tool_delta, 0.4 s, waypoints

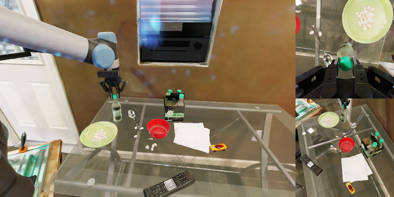R -175 365 664, 0 100 -1, -100 0 -2, 24. Camera 549, 0 50 86, 100 1 0

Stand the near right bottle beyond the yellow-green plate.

R500501511500499501476
